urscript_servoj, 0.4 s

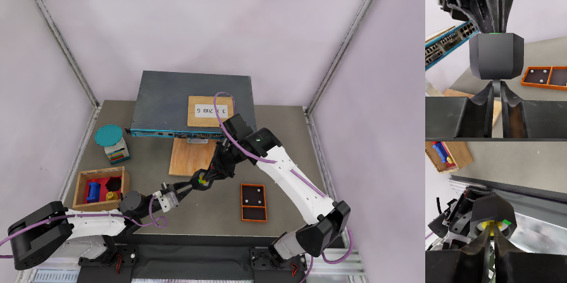R joints 37 85 92 -70 -22 56, 199 -40 278, 9 57 -82, -20 -80 -57, 5. L joints -54 72 13 72 12 22, 196 1 226, 39 -89 22, -80 -45 -40, 9. Camera -140 -46 964, 57 -1 -82, 2 -100 3
servoj([0.6544, 1.4826, 1.6045, -1.2153, -0.3909, 0.9787]) # right
rq_move(240) # right
servoj([-0.9502, 1.2642, 0.2334, 1.2519, 0.2104, 0.3826]) # left
rq_move(229) # left

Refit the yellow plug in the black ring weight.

servoj([0.6224, 1.3807, 1.4622, -1.1884, -0.4322, 1.6674]) # right
rq_move(255) # right
servoj([-0.9508, 1.2642, 0.2303, 1.2768, 0.2082, 0.3795]) # left
rq_move(255) # left
